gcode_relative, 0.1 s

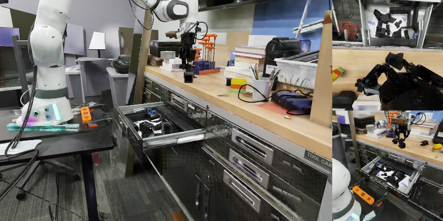R 638 61 83, -3 1 -100, -9 100 1, 49. Camera 135 -1100 257, 30 90 -31, 95 -32 0

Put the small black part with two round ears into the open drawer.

G91 G1 X-6.5 Y4.3 Z-2.8 A0.1 B-0.2 C-0.1 S8.6
